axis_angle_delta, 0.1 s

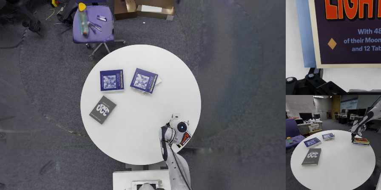R 600 -264 1, 1 -1 -100, -59 81 -1, 87. Camera 745 2 1168, 10 -1 -99, -4 -100 0

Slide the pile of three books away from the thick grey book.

position: -3.7 -2.6 0.4; rotation: 0.18 0.41 -0.89 2.2; gripper: 8.8
